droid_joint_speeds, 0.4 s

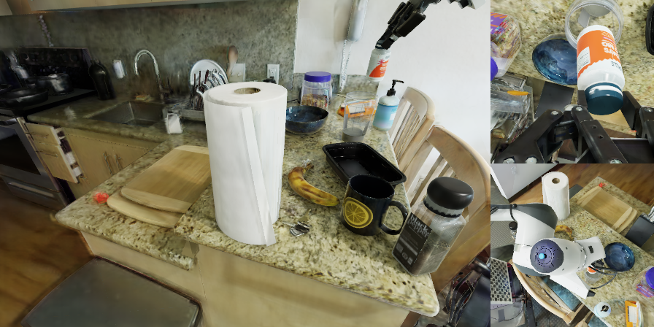R joints 21 -4 -43 -102 22 119 -75, 613 -176 319, 45 20 -87, -66 73 -17, 39. Camera 248 589 388, 69 -50 -52, -60 -80 -3

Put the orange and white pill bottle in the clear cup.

[-0.04, 0.12, 0.03, -0.18, 0.20, 0.22, 0.30, 0.73]
